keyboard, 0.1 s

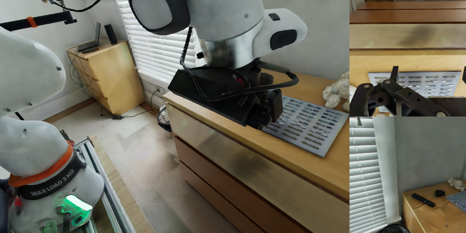R 114 259 304, 23 95 19, -64 0 77, 88. Camera 407, -10 60 79, 99 16 0

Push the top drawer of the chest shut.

-
